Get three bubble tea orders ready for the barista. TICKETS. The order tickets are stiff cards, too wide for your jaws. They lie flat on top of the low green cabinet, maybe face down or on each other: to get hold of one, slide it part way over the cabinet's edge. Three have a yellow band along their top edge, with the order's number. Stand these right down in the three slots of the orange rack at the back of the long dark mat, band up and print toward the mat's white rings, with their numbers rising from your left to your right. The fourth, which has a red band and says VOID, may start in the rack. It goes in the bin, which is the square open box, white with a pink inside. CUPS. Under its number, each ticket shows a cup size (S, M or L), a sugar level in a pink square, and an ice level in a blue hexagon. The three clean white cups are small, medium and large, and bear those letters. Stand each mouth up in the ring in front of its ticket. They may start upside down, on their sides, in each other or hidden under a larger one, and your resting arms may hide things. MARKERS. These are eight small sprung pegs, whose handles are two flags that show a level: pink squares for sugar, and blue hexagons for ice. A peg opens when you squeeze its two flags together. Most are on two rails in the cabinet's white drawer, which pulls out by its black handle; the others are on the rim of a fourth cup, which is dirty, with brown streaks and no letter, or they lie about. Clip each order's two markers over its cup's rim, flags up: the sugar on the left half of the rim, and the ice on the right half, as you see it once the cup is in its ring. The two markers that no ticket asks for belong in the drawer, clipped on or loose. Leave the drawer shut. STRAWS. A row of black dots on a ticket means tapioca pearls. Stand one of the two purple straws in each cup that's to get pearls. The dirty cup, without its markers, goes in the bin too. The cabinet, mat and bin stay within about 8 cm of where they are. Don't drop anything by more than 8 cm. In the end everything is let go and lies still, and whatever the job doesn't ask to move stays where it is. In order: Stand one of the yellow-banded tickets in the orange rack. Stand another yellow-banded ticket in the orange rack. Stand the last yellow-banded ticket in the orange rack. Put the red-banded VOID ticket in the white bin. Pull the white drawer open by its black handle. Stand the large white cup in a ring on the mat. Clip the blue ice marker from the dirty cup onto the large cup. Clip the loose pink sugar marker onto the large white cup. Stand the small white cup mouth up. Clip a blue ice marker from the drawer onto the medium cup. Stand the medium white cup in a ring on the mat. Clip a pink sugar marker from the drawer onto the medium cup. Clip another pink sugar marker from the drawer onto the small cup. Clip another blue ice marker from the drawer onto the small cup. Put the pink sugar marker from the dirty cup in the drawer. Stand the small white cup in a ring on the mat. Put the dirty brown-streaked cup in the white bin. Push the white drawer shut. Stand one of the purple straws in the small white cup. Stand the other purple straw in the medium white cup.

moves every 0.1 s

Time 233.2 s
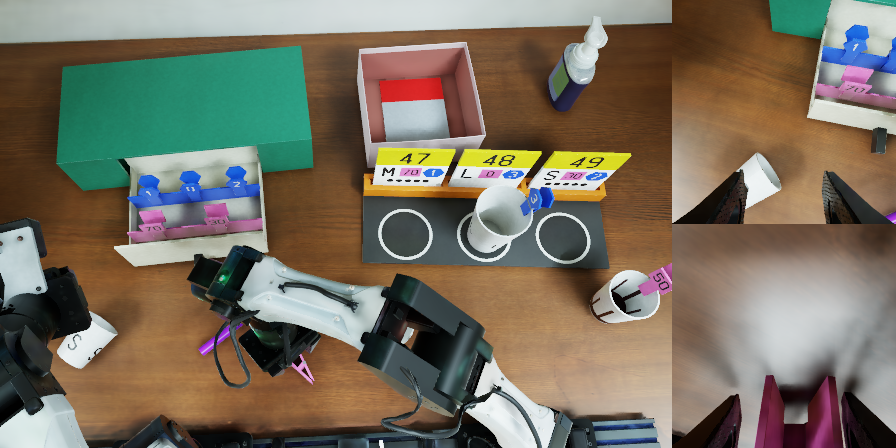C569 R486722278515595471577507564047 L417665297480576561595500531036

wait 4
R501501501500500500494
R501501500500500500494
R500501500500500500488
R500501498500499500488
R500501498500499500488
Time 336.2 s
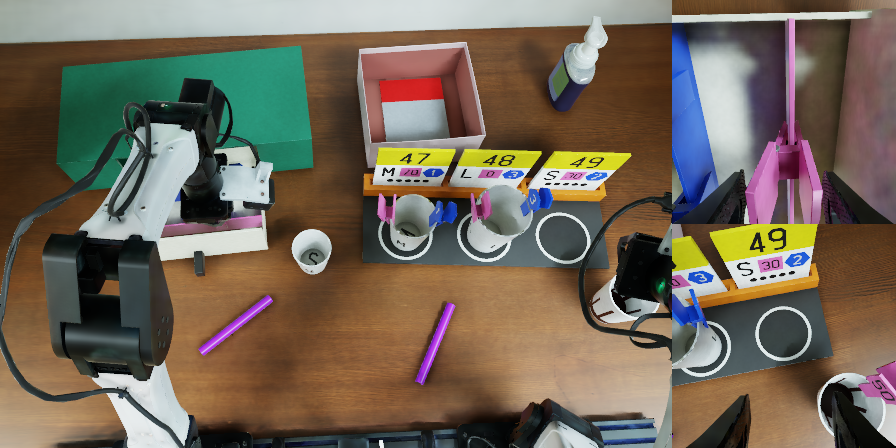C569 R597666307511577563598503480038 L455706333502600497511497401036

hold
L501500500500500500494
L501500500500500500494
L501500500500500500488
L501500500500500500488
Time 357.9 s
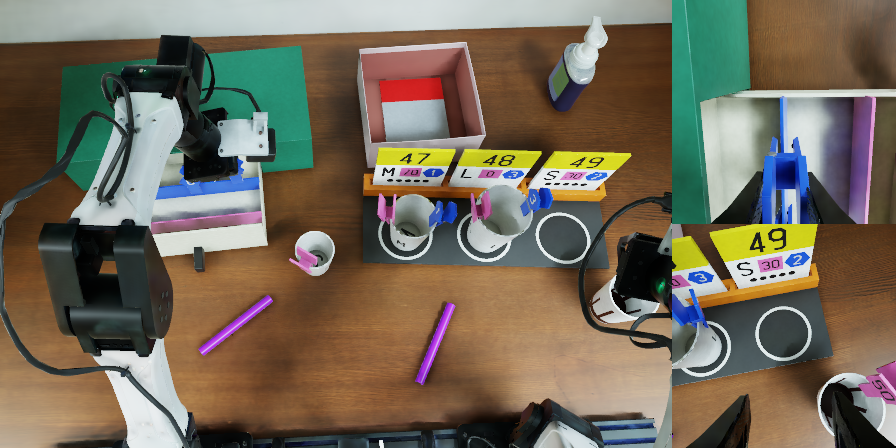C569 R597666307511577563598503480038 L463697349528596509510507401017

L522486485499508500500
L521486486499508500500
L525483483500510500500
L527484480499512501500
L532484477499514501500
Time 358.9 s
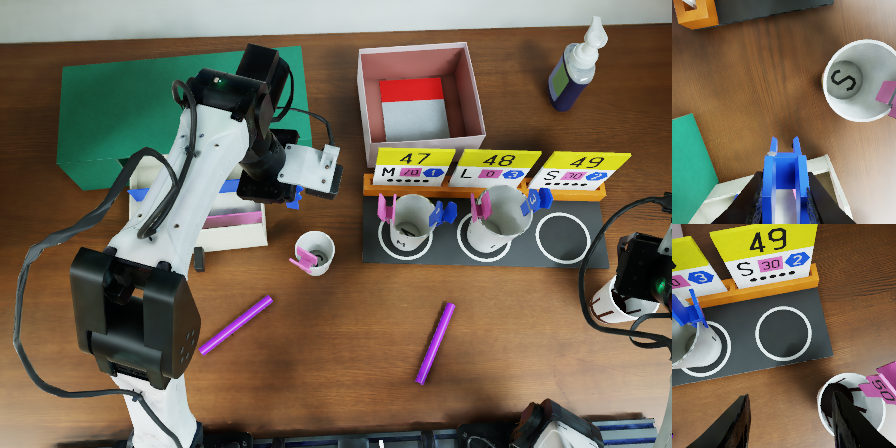C569 R597666307511577563598503480038 L487688333529596498481504402017

L523502479497511501500
L518503482497509501500
L512502486497507501500
L509504489497506501500
L507506491497505501500
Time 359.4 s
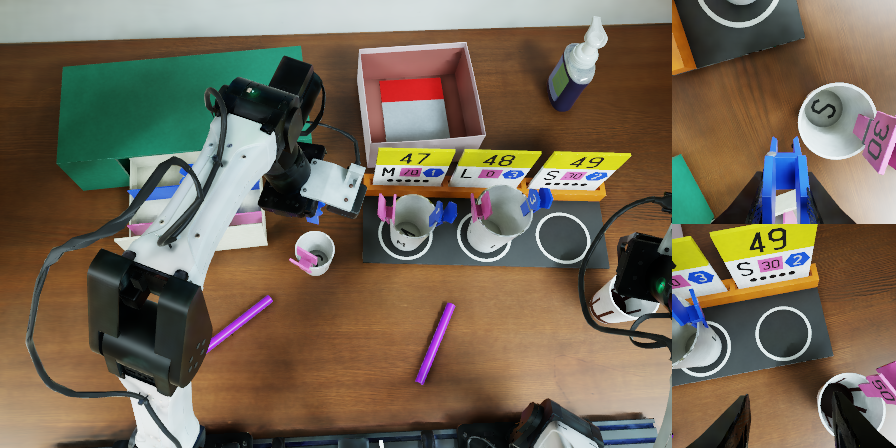C569 R597666307511577563598503480038 L494688328529596494472502404017

L507508492497505501500
L506509491496505502500
L506511492496505502500
L506512492496504502500
L505513493495504502500
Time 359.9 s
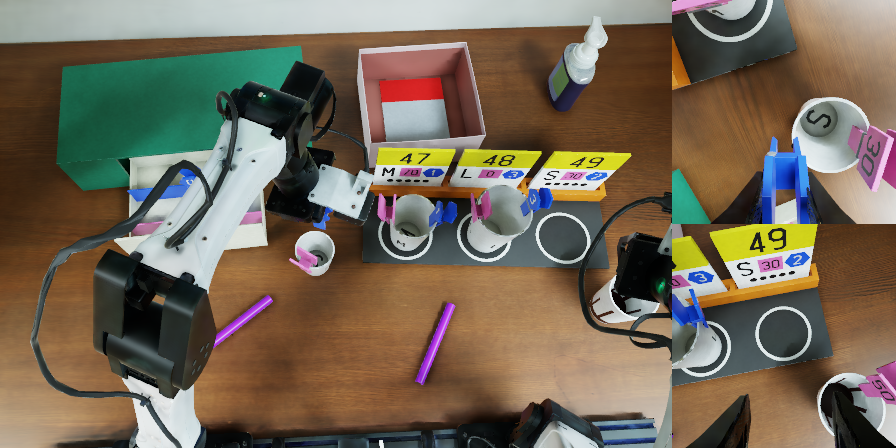C569 R597666307511577563598503480038 L497689326528596492468502405017

L502513494495503502500
L501512496496502502500
L500512497496502502500
L500512496496502502500
L500511496496502502500
L500511496496502502500
L500511498496502502500
L500509498497501502500
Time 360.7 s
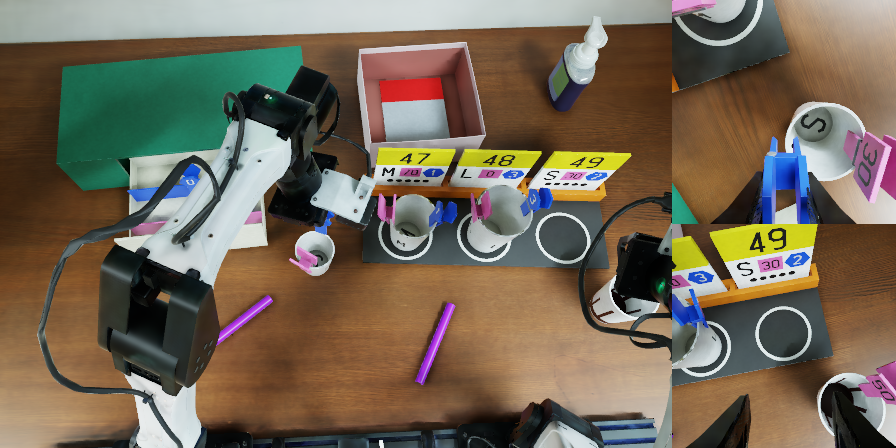C569 R597666307511577563598503480038 L497691325527596489467498406017

L500505499
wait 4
L500500502
L501501503
L501503503499500500500
L501504503
L501505503499500501500
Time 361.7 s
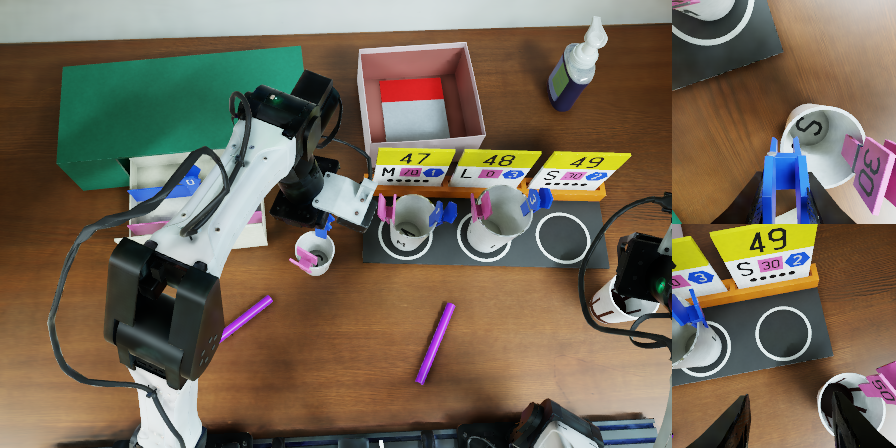C569 R597666307511577563598503480038 L497693324526596486466496406017

L501503503
L501503503500500500500
L501504503499500500500
L501506503
L501506503499500501500
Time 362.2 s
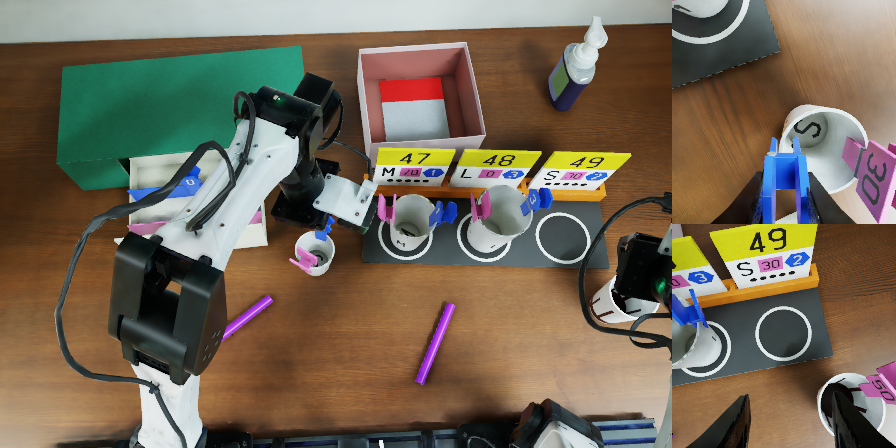C569 R597666307511577563598503480038 L497695324525596484466493406017

L501506503499500501500
L501507503499500501500
L501508504498500501500
L501508504
L501508504
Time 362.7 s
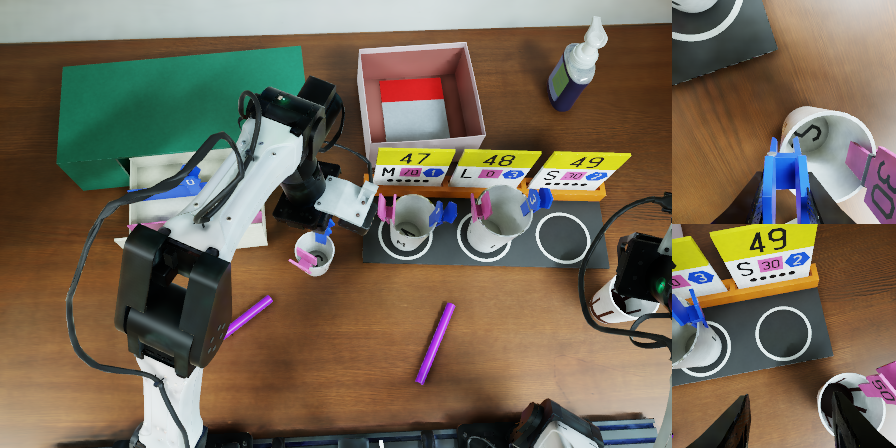C569 R597666307511577563598503480038 L497698324524595481466490406017

L501507503499500500500
L501506503499500500500
L501506503
L501504504
L501501504
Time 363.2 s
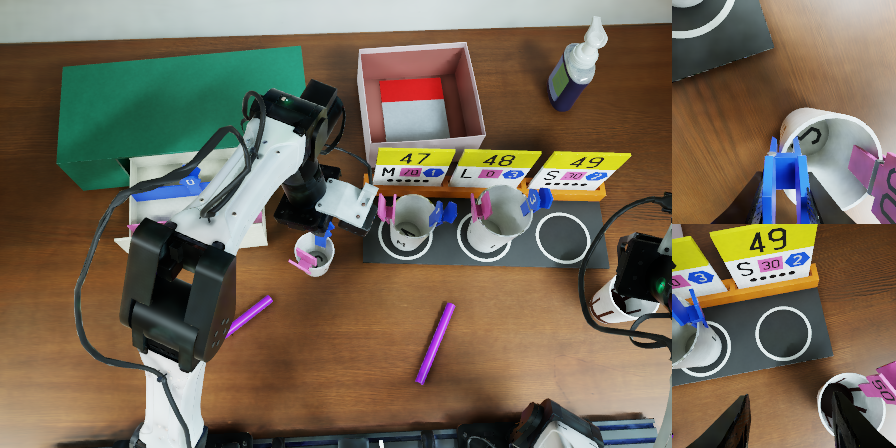C569 R597666307511577563598503480038 L497700324523595479466488407017

L501500504
L501500504
L501500504
L501500504
L501499503
L501498503
L501498503
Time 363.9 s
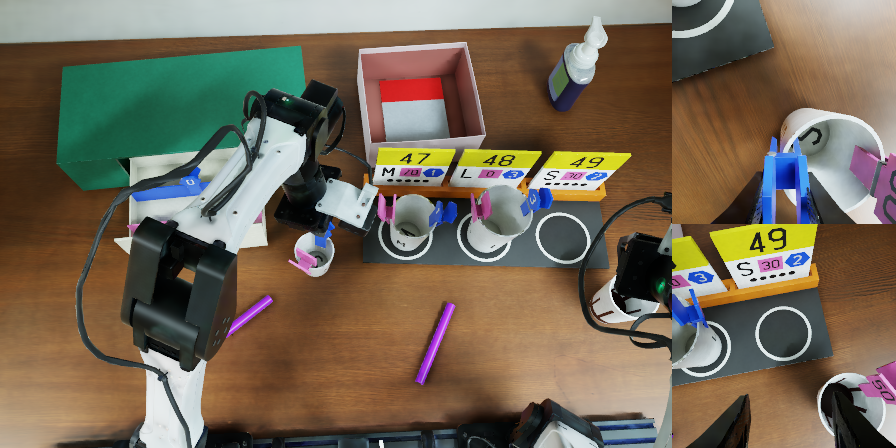C569 R597666307511577563598503480038 L497701324523595479466488407017

L501498502
hold
hold
hold
L501500500500500500520
L500500500500500500520
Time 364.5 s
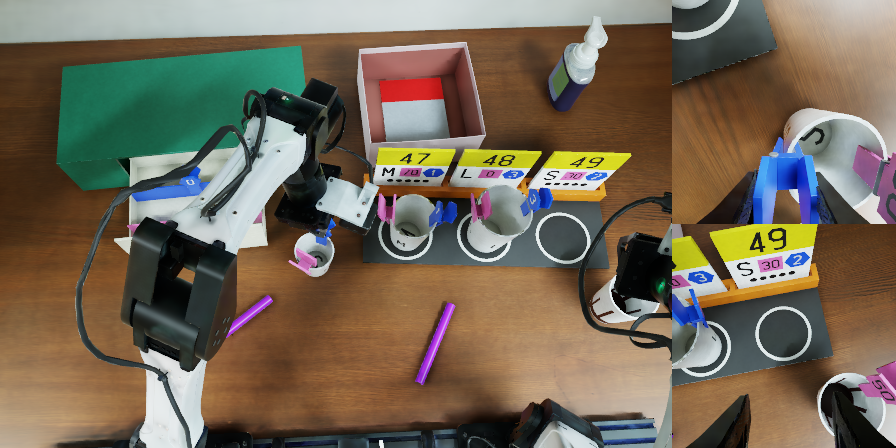C569 R597666307511577563598503480038 L497700325523595480466488407030

L500500500500500500512
hold
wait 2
L499495501501500500500
L498489502503500499500
L498481503506499498500
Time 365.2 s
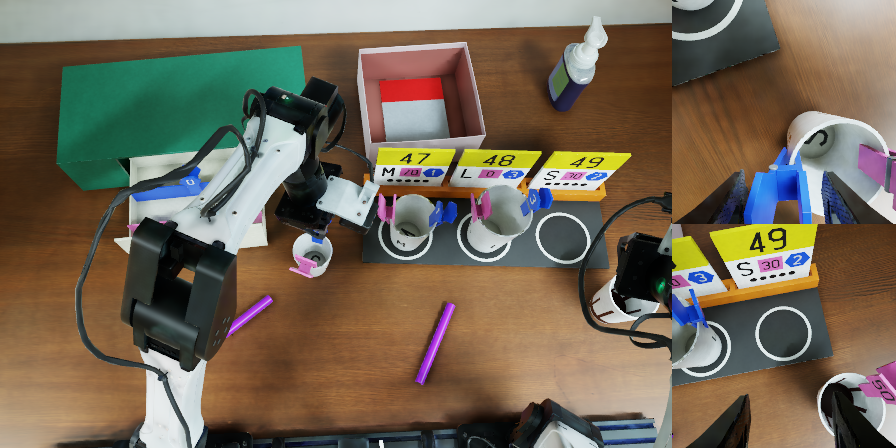C569 R597666307511577563598503480038 L498700325523595480466489407036

L497474503507499497500
L496461503508499497500
L495449504509498496500
L495456504508498497500
L496470504507499497500
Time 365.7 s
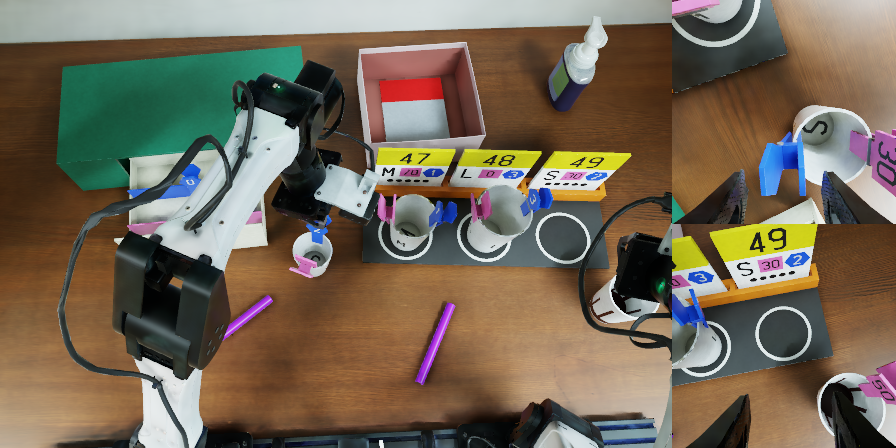C569 R597666307511577563598503480038 L498691326526596486466495406036

L495483501504499498500
L495488499
L495488499
L495488499
L495489499
L497491499
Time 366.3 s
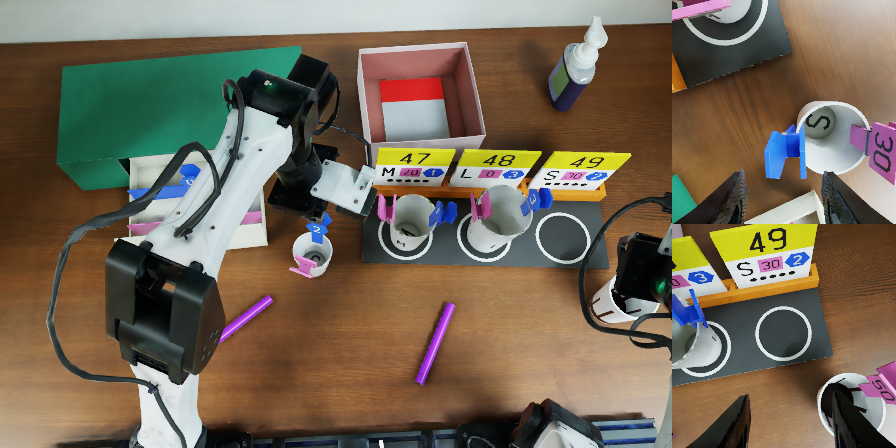C569 R597666307511577563598503480038 L497687327527596488467498406036

L498496499
hold
L500502499
L500502499
L500502499
L500502499
L500502499
L500502499
L500502499
L500502499
hold
R508506498499496500500 L500502499
R516512496498492499500
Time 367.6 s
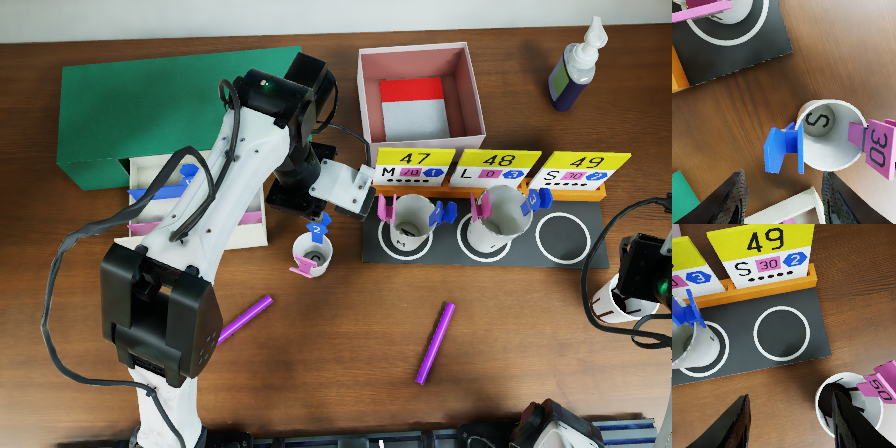C569 R599667307511577563598503479038 L497687326527595489467499406036

R524520494496485499500
R526525494495478500500
R514519497497480500500
R514516499499477499500
R518514498500475498500
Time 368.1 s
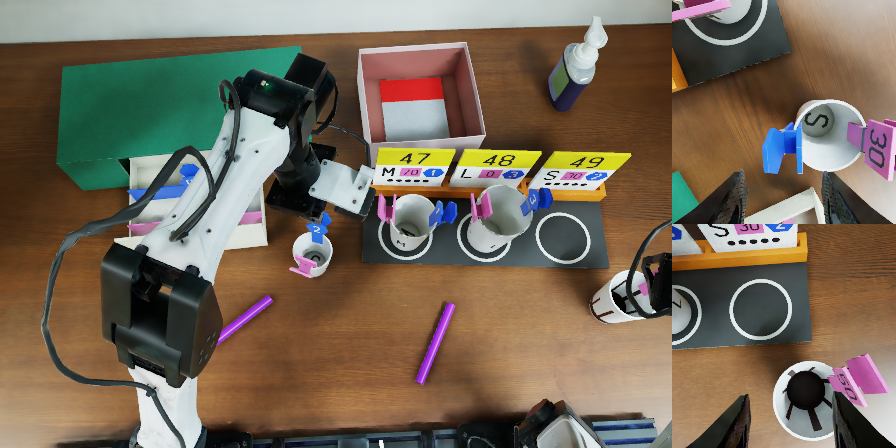C569 R609676303499582557600505495038 L497687326527595489467498406036

R517511499500480498500
R519507501502479496500
R519503500503480496500
R523506500502482497500
R515503501502486497500
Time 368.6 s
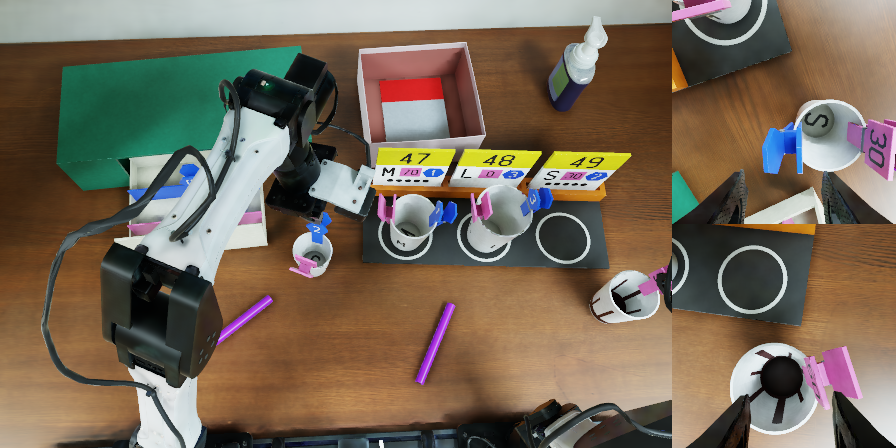C569 R617684301487585552599507515038 L497687326527595489467498406036

R513500501503487496500
R513499501503489497500
R513501501502490498500
R511502501502491499500
R510500501502492498500
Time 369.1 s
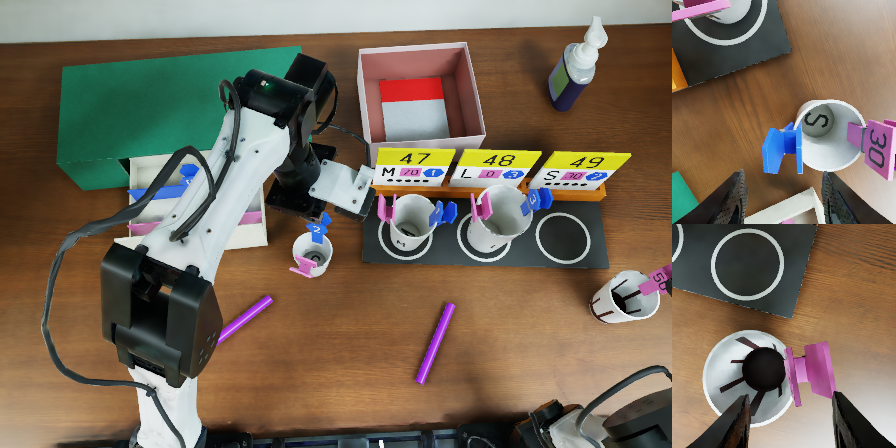C569 R621686301482585549596505526038 L497687326527595489467498406036

R511499501503493499500
R510499501502494499500
R510500501502494499500
R508499501502495499500
R506497501502497499500
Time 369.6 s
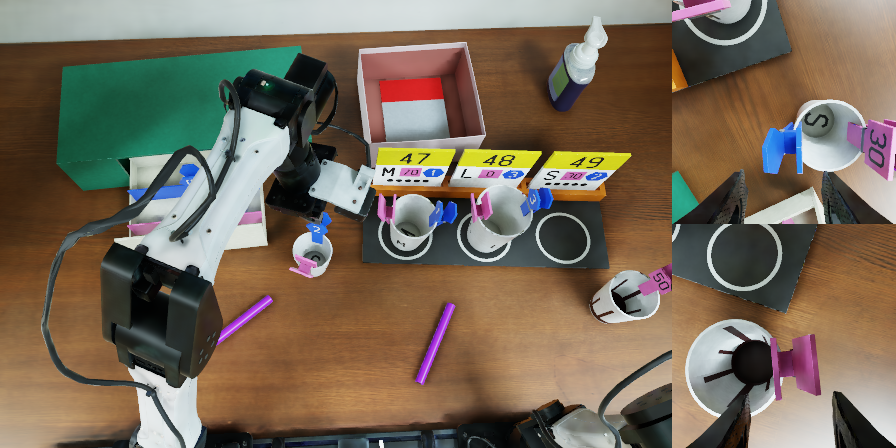C569 R624688300480586548595504532038 L497687326527595489467498406036

R505496501
R504496501
R504496501
R504496501
R503497502
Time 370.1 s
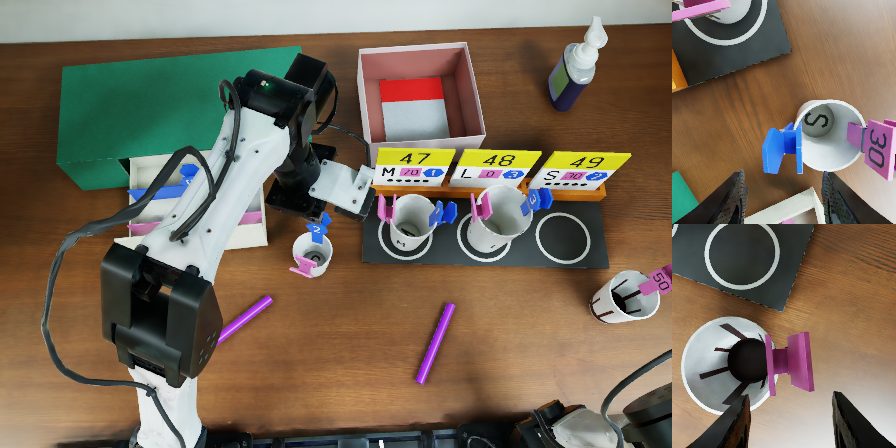C569 R625687300480585548594503533038 L497687326527595489467498406036

R501498502
hold
hold
hold
hold
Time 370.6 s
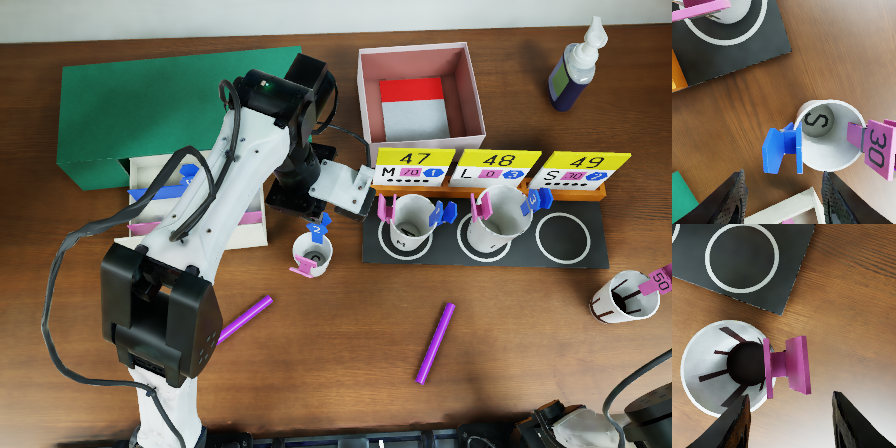C569 R625687301480585549594503533038 L497687326527595489467498406036

hold
R500503501500500501500
R500505502499499502500
R498509504498498503500
R497512506498497504500
R495514508497496505500
R494513509497496505500
